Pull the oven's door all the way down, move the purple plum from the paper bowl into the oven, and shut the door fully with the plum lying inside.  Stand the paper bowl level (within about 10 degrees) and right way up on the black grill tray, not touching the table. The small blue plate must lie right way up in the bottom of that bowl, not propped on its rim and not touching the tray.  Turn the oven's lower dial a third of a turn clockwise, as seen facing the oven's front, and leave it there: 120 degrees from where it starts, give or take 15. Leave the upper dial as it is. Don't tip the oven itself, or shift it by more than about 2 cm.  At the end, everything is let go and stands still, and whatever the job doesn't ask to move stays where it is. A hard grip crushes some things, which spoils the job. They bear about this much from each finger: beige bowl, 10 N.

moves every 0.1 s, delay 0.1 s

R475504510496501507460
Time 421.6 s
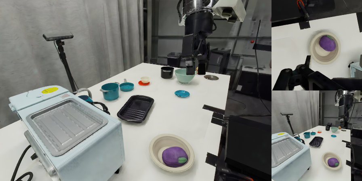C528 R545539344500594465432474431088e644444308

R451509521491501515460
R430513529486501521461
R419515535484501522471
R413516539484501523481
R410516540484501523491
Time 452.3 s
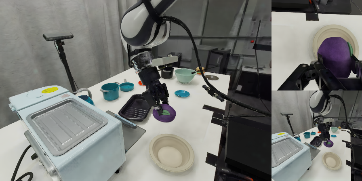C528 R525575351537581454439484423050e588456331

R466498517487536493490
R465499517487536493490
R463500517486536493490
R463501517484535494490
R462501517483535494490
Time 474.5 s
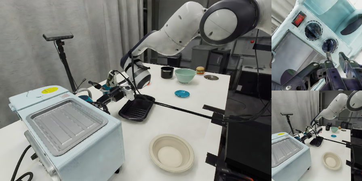C528 R443589377425518437466572561020e565501360

R501498503501498503500
R501499503
R501500503
R500500502
hold
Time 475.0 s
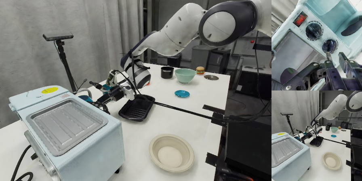C528 R444588378426517435464570561020e565503360

hold
R499499499
hold
hold
hold
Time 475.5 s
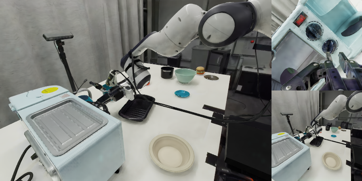C528 R443588378426517435463570561020e565503361

hold
R498500498499501498500
R496501496498501497500
R494501494497501496500
R492502494496502495500
R491503494496502495500
R490504494496502494500
R489505495496502494500
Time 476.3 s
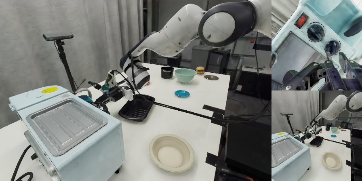C528 R442588376426516435464573558020e565503360

R488505495496503494500
R487505494496503494500
R487505494496503494500
R486505494496503494500
R488504496496503495500
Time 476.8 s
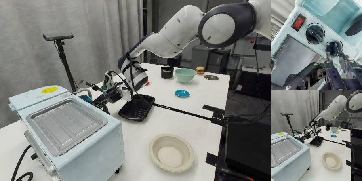C528 R440588373426516434468577555020e564504360

R488504496497503496500
R487504497498503496500
R488504498499503497500
R488503497499503497500
R487503496499502498500
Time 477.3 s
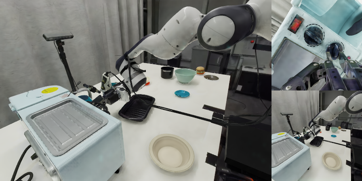C528 R438589371427516434470579553020e563506359

R488503497499502498500
R487503496499502498500
R487503495499503498500
R488503496499503498500
R489502498499503498500
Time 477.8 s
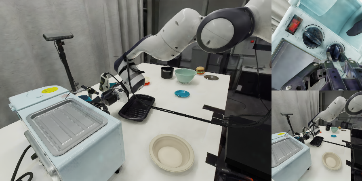C528 R436590370427516434469579553020e563507358

R500500500500500500500
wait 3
R499501503499501499500
R497502505498503497500
R496502506497504496500
R496501505497504497500
R496501504498503497500
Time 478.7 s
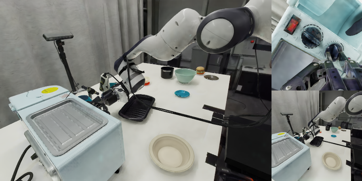C528 R436590370427517434471580553020e563507358

R494501502498503498500
R492502500498503498500
R490502499498503498500
R488502497499503498500
R488502498499503498500
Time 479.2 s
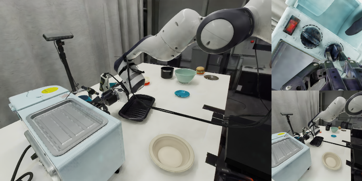C528 R436590370427517434471580552020e563507358

R490502499499503498500
R490502499499503498500
R490502499499503498500
R490502499499503498500
R490502499499503498500
R490502498499503499500
R500500500500500500500
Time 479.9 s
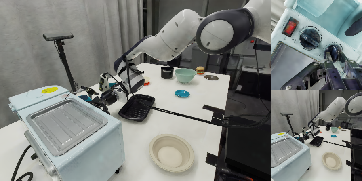C528 R435590370426517434472581552020e562508358

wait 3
R498499501500501500500
R496497503499502499500
R496497503
R496497503
R497498502500502499490
R498499501500502500490
R499500501500502500492
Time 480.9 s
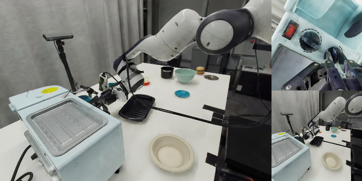C528 R435590371426517435473581552014e562508358

hold
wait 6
R499499500492503493500
R499499500484505487500
R499500500479508482500
R499499499477509480500
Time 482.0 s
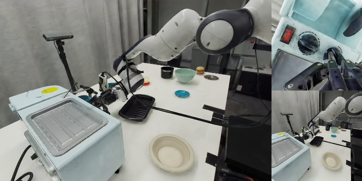C528 R434590371426517435481587546010e562508358

R500499499476510479500
R500499499476511478500
R501499498476513478500
R501499498476514477500
R503499496477515477500
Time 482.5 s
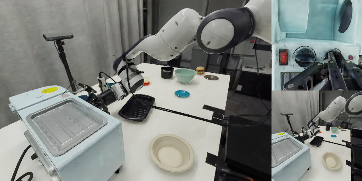C528 R433590372423517439509598517010e562507358

R505499495477514477500
R506498494477515478500
R507497493477515478500
R508496493477515478500
R509495492478515478500
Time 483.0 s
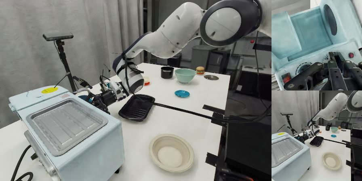C528 R432591373418522448536592483010e563502356

R510494492485510484500
R510493492491506491500e508477498
R510492492496503496500e508481500
R510491492498501498500
R509491492499500499510
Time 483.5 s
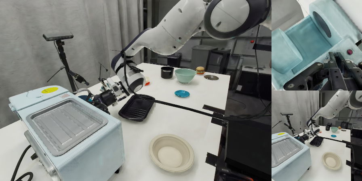C528 R432592373416528453546581465010e563498354

R509491492499499499510
R509492492499499500508
R509497493
R507498494
R504499496
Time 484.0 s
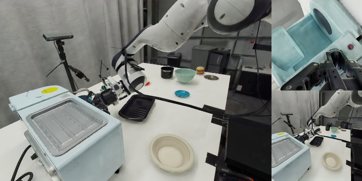C528 R433590372416528454547581464020e564495354

R502501498
R501503499
R500504500
R499504500
R511500507
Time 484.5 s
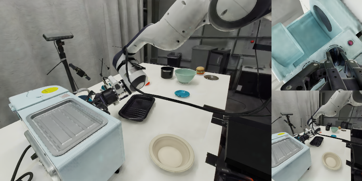C528 R434589371416527453547581464020e565493354

R522496514
R533493521
R540489528
R532490523
R522493516
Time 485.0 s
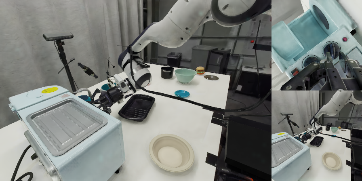C528 R442587375416526452546581464020e568491356

R512497507
R506500503
R503501503
R502501505
R502501505
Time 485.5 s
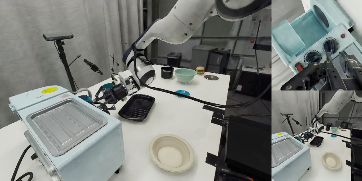C528 R445586377416526452546581464020e570487357

R501501505
R500501503
R500501502
hold
hold
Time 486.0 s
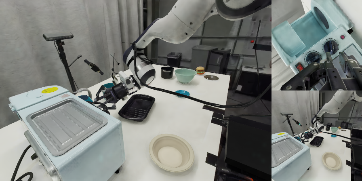C528 R446585378416527452546581465020e570487357

hold
hold
hold
hold
hold
R525496494505491501515
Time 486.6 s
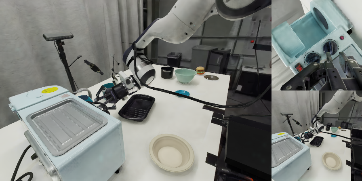C528 R446586378416528453547581465020e571486357

R552492487510481503515
R575488483514473506513
R587485482516470508500
R592487481516469509500
R593491477516468509500
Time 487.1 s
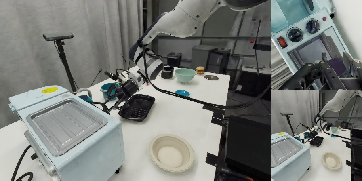C528 R466585374431535437551585491035e575480357

R592496475516467509500
R590500474516467509500
R588504474516467510500
R586506475516467510500
R582509476515469510500
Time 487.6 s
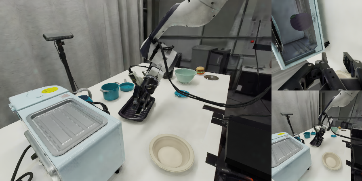C528 R500588368458547423540586531035e583471355

R579511477514470509500
R575515478513471509500
R572519480514472508500
R548513485510481507500
R526505490505489505500
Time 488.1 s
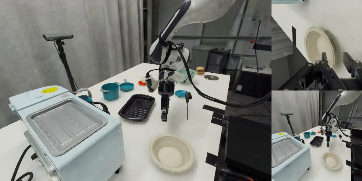C528 R529595361483559421518580557035e588464352

R509499494502494504500
R502497499501496503500
R500498500501497503500
R500498500501498503500
hold
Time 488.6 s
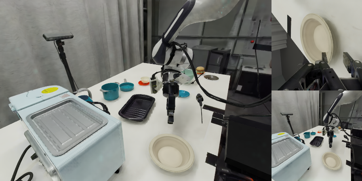C528 R534595359487561422512579560035e589462350

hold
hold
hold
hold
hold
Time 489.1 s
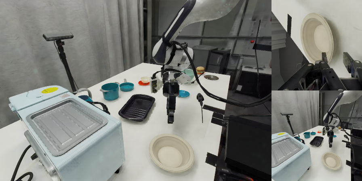C528 R534595359487561422510579561035e590462349

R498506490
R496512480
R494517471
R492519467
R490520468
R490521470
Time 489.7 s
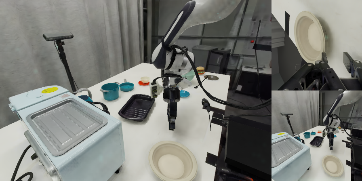C528 R534599352489562423510578562035e588462348

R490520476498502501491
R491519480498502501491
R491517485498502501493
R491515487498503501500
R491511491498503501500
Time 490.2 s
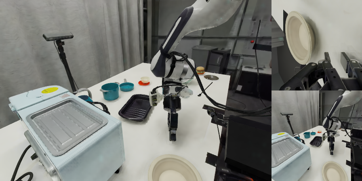C528 R533605343489562423509578562026e586463346

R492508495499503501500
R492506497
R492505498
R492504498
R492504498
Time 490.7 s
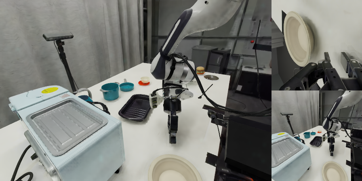C528 R533606342488563423510578562027e585464346

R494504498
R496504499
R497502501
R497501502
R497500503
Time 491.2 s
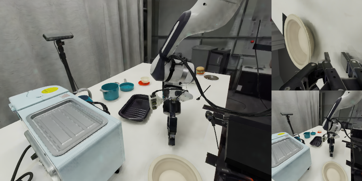C528 R532607341487562423511579561027e584464346

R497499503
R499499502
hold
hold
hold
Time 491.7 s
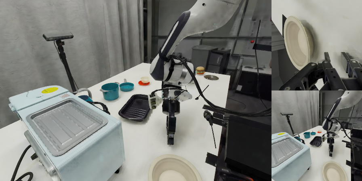C528 R531607342486562423510579561027e584464347

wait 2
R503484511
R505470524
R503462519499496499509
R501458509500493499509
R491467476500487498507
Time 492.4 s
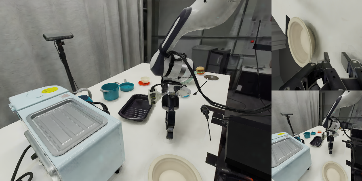C528 R531602346486561422508580560032e586464347

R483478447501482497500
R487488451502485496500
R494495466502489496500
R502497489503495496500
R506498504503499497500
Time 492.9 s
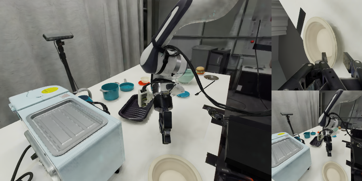C528 R525596332498559420498580559036e585461342

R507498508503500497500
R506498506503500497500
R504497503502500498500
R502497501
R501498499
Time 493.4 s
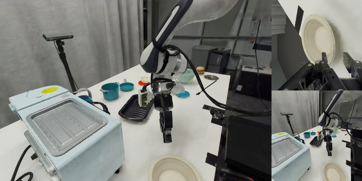C528 R526596334500561420499580561036e586461342

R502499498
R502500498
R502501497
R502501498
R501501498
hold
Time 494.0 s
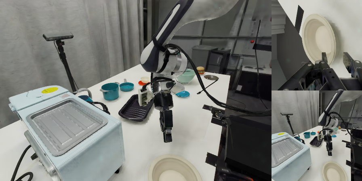C528 R526595334500561421500579561036e586461341

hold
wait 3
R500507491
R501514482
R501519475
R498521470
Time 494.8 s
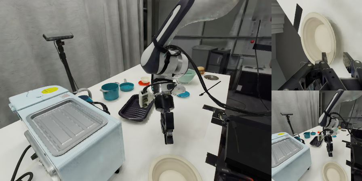C528 R527597332501562422500578562036e586461341

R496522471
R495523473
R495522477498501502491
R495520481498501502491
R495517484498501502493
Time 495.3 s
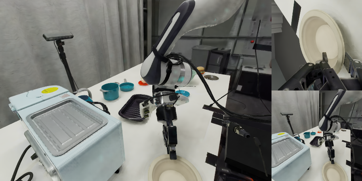C528 R528603322502563422501578563030e583462338

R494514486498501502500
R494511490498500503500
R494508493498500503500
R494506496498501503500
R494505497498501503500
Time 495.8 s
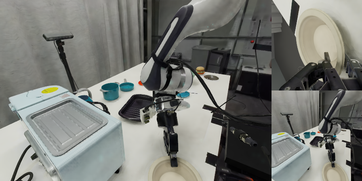C528 R528606319502563422501578563027e581463338

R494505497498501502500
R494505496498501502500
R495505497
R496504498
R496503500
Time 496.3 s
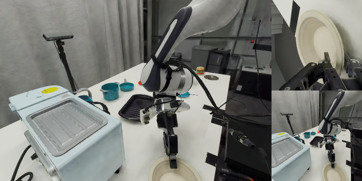C528 R528607318501562422500578562027e581463338

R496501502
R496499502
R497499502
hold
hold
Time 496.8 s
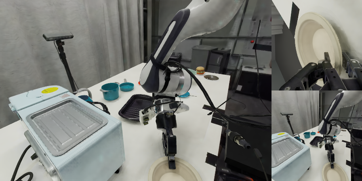C528 R527608318500562421500579562027e580464339

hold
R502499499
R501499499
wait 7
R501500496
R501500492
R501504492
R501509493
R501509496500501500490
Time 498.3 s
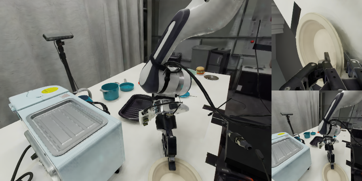C528 R527608317501561421499579561027e580464339

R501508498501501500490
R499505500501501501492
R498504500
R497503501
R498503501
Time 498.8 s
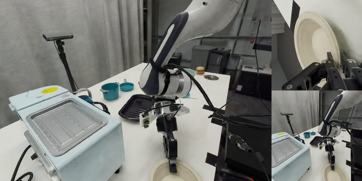C528 R527609316501560420501580560016e579465339

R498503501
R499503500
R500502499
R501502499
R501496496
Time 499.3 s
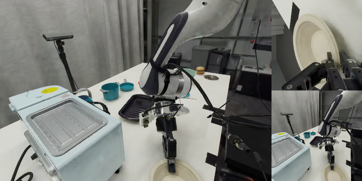C528 R526609316500561421500579561016e579465339

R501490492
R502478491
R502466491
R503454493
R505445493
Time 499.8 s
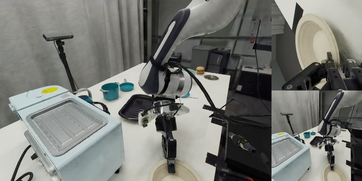C528 R525606314500561421498579561016e581463338

R507455494
R510468496
R512482497500499496500
R513490497500499496500
R512493498500499496500
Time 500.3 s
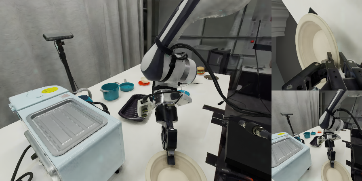C528 R524595313497561421498579561017e588457334

R511493499500499496500
R508492499500499497500
R505493500
R503495501
R501498501
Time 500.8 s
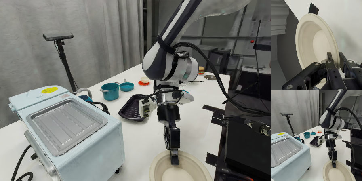C528 R527594313500561421500579561017e589456334

hold
hold
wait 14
R498500501
hold
hold
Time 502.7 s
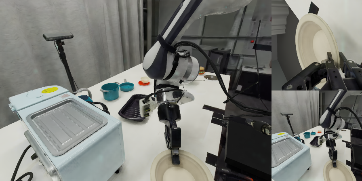C528 R527594313500561421500579561017e590456333

hold
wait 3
R497495521501503500500
R494490541501506500500
R492486559502508500500
R492483567501510499500
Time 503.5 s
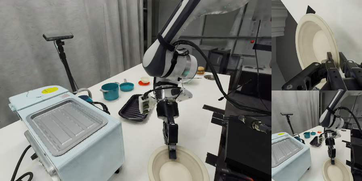C528 R525593319497563422501578563017e590456334

R492483569501510498500
R491485567501510498500
R491489566501510497500
R490493565501510497500
R490496565501510497500
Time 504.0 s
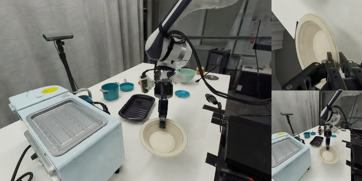C528 R522588346486565426509576565017e592457341

R490498566500510497500
R489499567500510497500
R489500567500510497500
R488501568500510496500
R488502568500510496500
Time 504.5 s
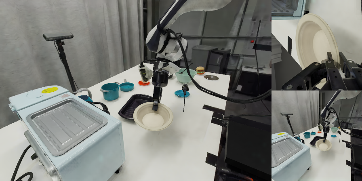C528 R518586372476568431518573565017e590461348

R488504567500510497500
R488506566500510497500
R488508565499510497500
R487509564499510497500
R486510562499510498500
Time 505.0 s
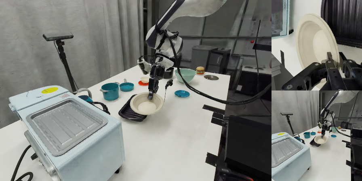C528 R515588397469571436528571565017e587469358

R485511561499510499500
R484512560498510499500
R483513560498510500500
R485509543498508500500
R488506526497505500500
